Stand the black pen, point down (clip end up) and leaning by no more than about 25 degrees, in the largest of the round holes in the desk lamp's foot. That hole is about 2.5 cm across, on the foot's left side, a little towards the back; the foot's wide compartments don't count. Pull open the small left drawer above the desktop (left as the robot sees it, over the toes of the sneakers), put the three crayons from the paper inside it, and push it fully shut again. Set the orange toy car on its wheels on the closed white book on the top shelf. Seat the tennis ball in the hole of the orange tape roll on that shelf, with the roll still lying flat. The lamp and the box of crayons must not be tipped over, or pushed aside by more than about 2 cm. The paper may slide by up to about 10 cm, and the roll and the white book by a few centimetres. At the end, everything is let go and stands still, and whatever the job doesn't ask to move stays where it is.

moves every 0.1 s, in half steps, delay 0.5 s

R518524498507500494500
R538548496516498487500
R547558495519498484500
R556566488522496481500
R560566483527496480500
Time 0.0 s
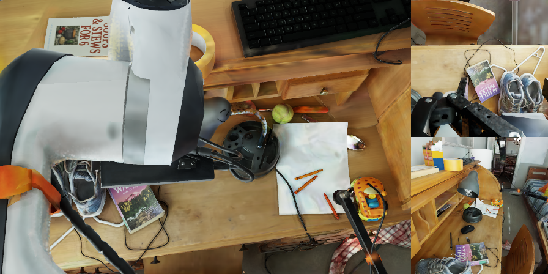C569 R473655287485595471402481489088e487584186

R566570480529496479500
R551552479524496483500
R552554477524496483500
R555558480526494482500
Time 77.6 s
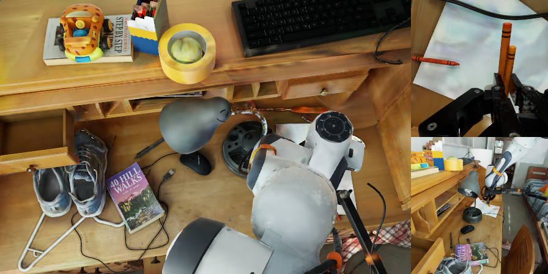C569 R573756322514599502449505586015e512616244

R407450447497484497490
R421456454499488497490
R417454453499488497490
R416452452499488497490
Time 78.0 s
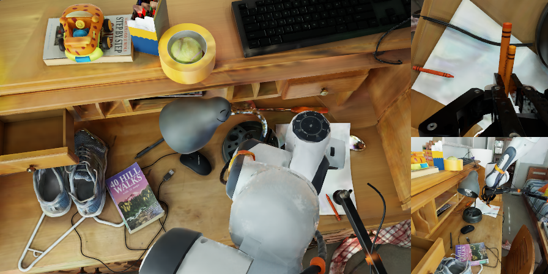C569 R560750318516599501440509580015e505609240

R409450448497486497490
R421458454498490499490
R417456455500490500490
R415456454501488498490
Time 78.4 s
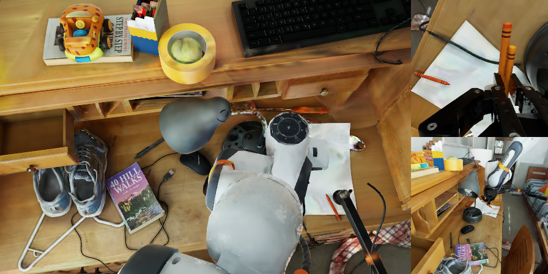C569 R551746315517599500434511575015e501604236

R407454453500486496490
R420460458501490498490
R416460463503488497490
R413460464505486498490
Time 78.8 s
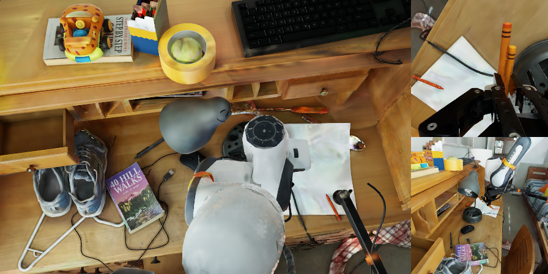C569 R540742312518598500429513569015e496599230

R405458468508484497490
R419464471508488497490
R414464473510488497490
R411464474511486498490
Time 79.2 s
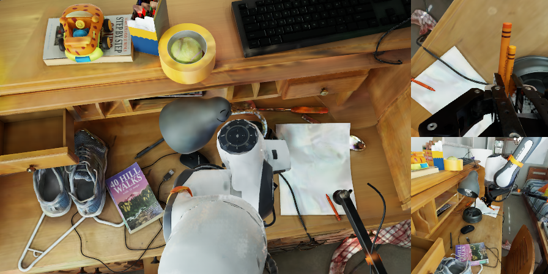C569 R529738309520598502423514562015e492595224

R401464474513482499490
R415468476511486500490
R411468474511486500490
R409466475511484498490
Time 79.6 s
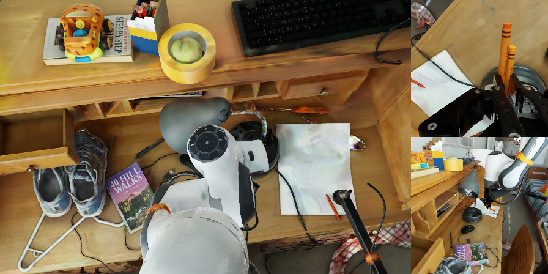C569 R518734307522597505418516556015e489592219

R400464476513482499490
R415470476511486500490
R414468478511486500490
R412466479511486498490
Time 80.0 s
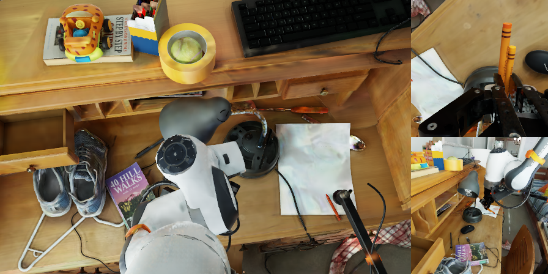C569 R507731307524597511414516548015e487589213

R403464480512482496490
R418470479509486499490
R418470483510486497490
R420468490512486496490
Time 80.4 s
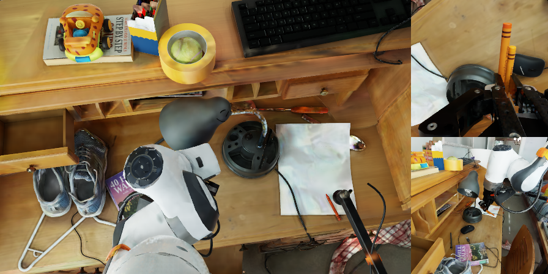C569 R495727306525595517410516540015e485588208

R413464496514484492490
R429470494511488494490
R428468502511486494490
R427466510513486490490
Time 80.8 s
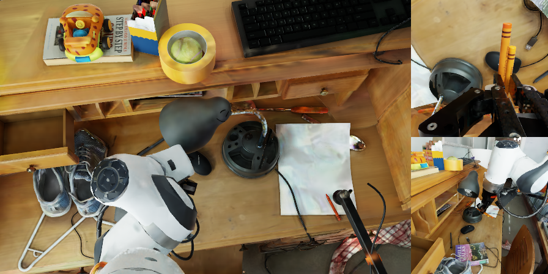C569 R483723306524594524407516532015e484587205

R419462520515484489490
R434468515513488490490
R431470516513488490490
R428472519513488490490
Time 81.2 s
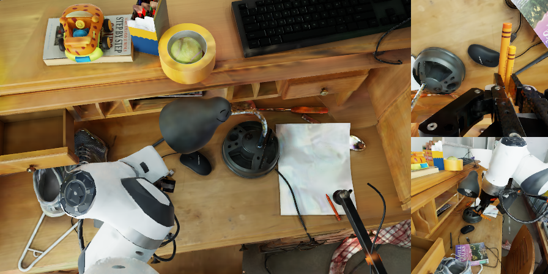C569 R471720308524592531404517524015e482586203

R418470524513484488490
R430480520511488489490
R427482523510488491490
R423484526512486492490
